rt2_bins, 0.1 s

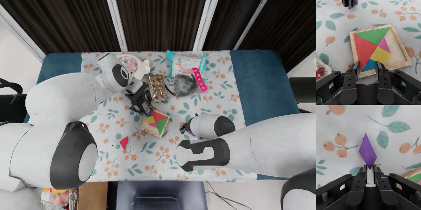R 482 -167 37, 34 17 -93, -46 89 0, 11. L 565 21 30, -40 -51 -76, -79 62 0, 30. Camera 226 -21 840, 41 -1 -91, -2 -100 0

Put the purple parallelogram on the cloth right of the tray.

0 128 127 127 128 128 127 254 128 128 128 128 128 128 164
